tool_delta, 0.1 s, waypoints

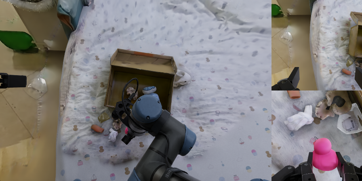R -11 820 243, -14 99 7, 63 3 78, 39. L -328 461 275, 3 86 50, 100 -1 -5, 88. Camera 921, 0 88 47, 100 0 0

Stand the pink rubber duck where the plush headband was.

R500500500501502500461
